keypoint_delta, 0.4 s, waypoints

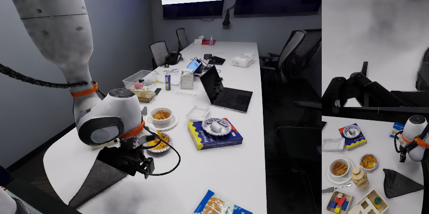R -119 525 389, -1 100 0, -88 -1 47, 80. Camera 620, -3 52 86, 100 6 0

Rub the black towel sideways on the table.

R345514576505500504500501495
